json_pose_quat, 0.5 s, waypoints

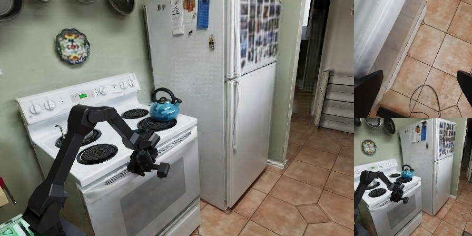R 462 17 -88, 37 11 -92, 26 -97 -1, 86. Camera -159 -583 536, 76 53 -38, 55 -83 -7
{"arm": {"position": [0.462, 0.017, -0.088], "rotation": [0.032, -0.972, -0.127, -0.196], "gripper": 0.086}}

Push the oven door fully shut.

{"arm": {"position": [0.455, -0.027, -0.042], "rotation": [0.040, -0.972, -0.125, -0.197]}}
